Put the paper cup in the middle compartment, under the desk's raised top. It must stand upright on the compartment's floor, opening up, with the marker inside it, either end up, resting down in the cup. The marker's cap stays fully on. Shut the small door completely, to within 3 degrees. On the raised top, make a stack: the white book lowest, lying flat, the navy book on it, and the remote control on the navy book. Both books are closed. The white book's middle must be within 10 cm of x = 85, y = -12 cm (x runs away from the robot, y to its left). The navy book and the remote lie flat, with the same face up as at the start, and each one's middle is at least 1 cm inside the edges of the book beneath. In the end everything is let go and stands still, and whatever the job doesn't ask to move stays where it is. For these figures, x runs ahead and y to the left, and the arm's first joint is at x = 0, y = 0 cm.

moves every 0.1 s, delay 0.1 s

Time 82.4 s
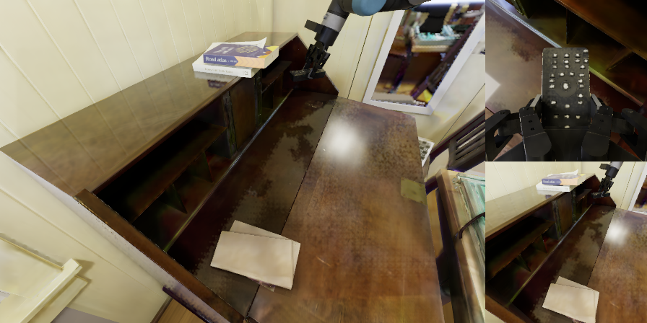C543 R559574461464593495487501599055

R481382474501515499490
R478386472501516500490
R474391470501516500490
R463406465501516500490
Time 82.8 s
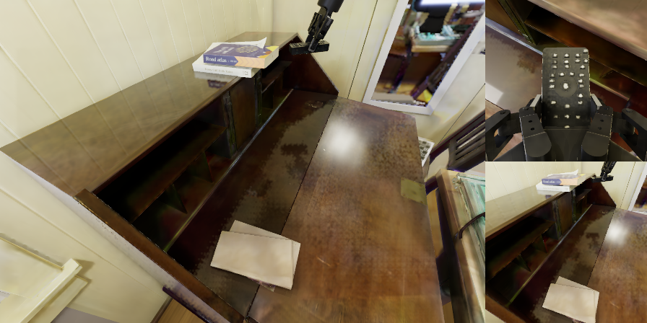C543 R555548456464593499500501600055

R453420460501516500490
R438441452501515500490
R426458446501515501490
R416472441502515501490
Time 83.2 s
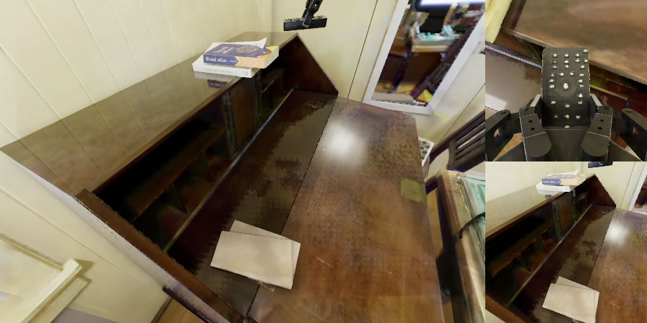C543 R545529447465594504513501599055

R409481438502515501490
R405487436502515501490
R403491434501515502490
R404493434501515502490
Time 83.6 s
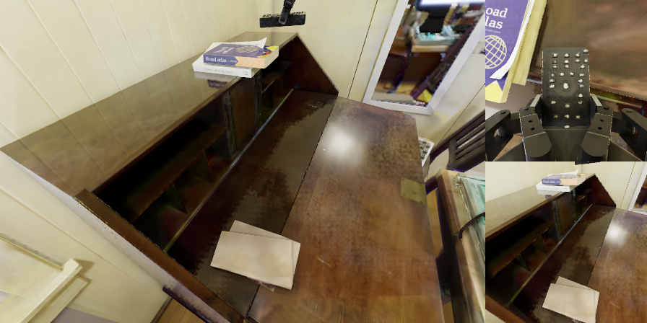C543 R524525433466593509526500597055

R405493435501515502490
R414494441501514502490
R422497447501513501490
R439505459501510501490
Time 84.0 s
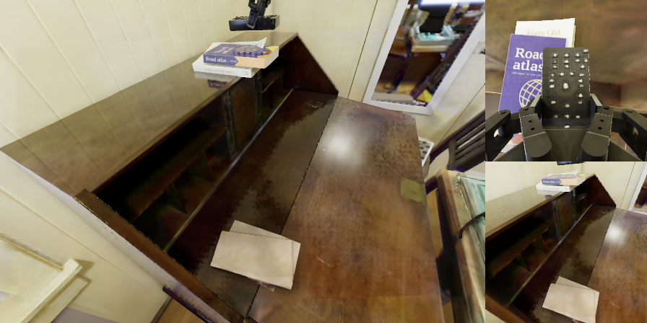C543 R502523418466593514537500593055

R453512470501507501490
R469522481500504501490
R481529489
R489532494
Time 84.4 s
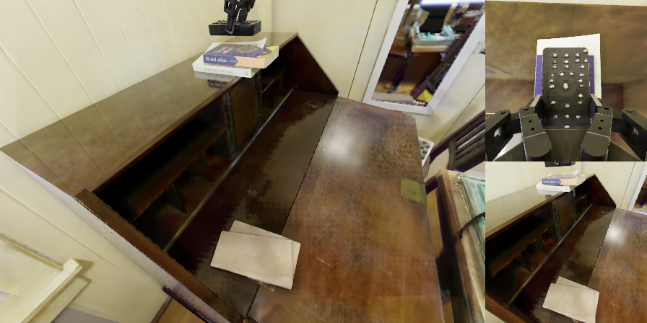C543 R490525409466592517544499590055

R493531497
R495525499
R496518499
R497513499
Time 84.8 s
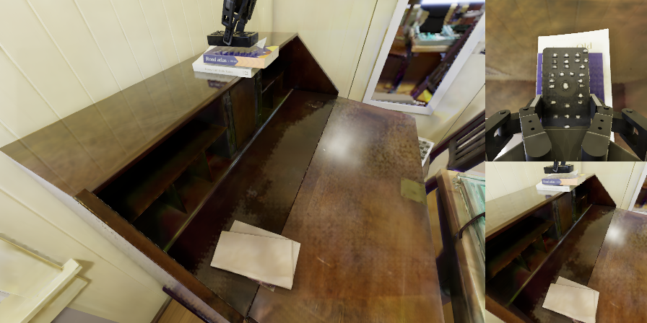C543 R489530408466592517544500590055

R497510499
R498508499
R498506500
R498504500
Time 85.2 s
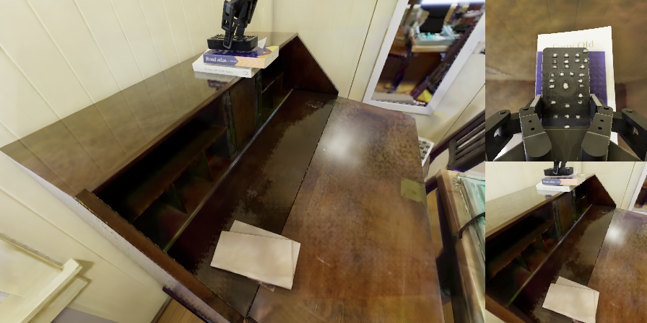C543 R489532408466592517544500590055

R499502500
hold
hold
hold
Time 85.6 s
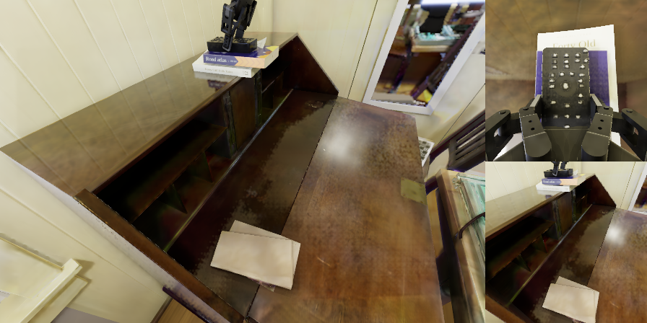C543 R488533408466593517544500590055

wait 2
R500498500500500500531
R500498500500500500531
R500498500500500500531
R500499500500500500531
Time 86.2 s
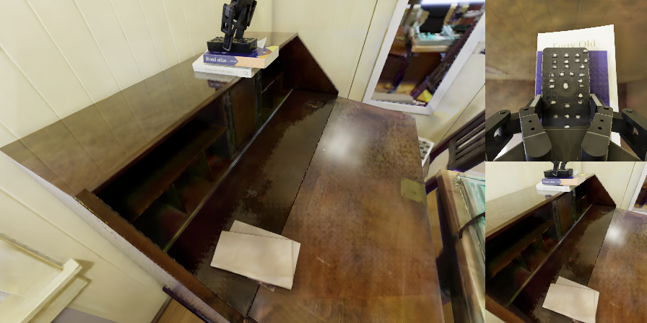C543 R488533408466593517544500590055

R503492499500500500530
R505486497500500500515
R512466494
R519448490
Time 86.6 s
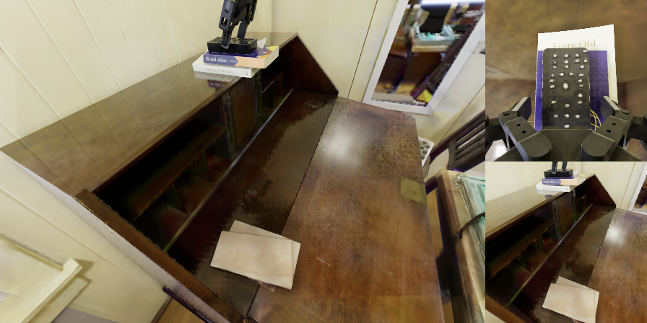C543 R489532408466593516544500590085

R523435489
R525429487
R522438489
R518449491
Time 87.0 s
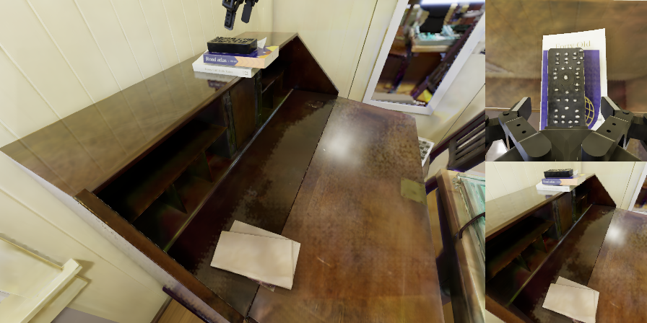C543 R493521406467593516544500590085

R513463493
R509475496
R506482497
R504487498
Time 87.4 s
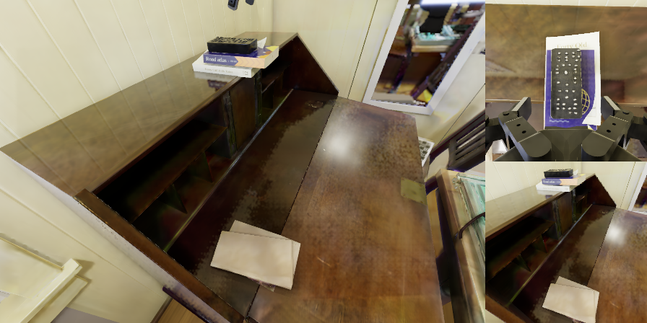C543 R496513404467593516544500590085

R503489499
R503491499
R502494499
R501497499
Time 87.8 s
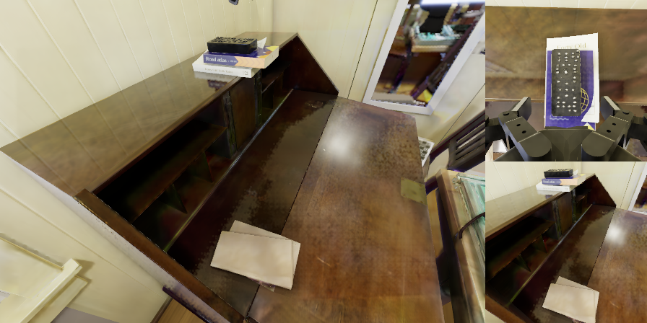C543 R497510404466593516544500590085

hold
hold
R500503501
R499503501
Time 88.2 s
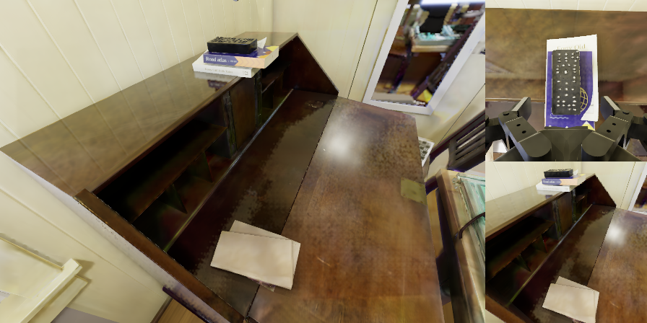C543 R497509404466592517544500590085

R499503501
R499503501
R499503501
R499503500
R500503500
R500503500
R500503500
R500502500
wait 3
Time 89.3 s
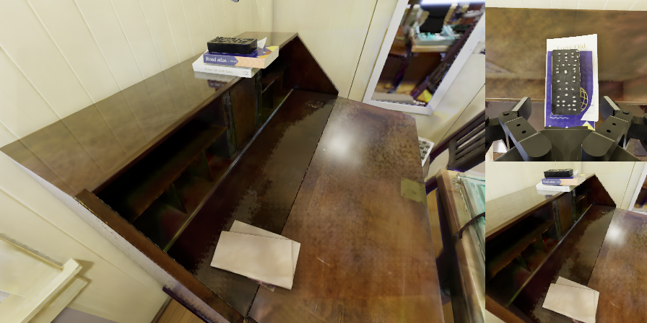C543 R497509404466592517544500590085

hold
hold
hold
hold
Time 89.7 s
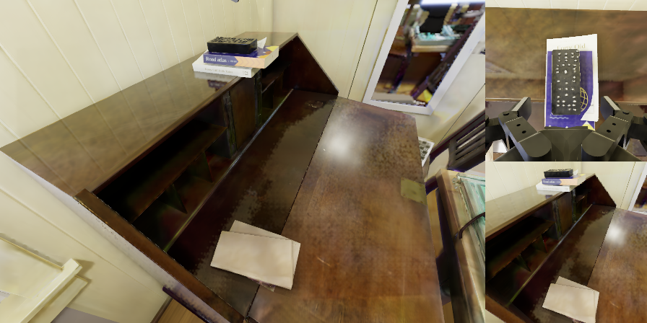C543 R497509404466592517544500590085

done
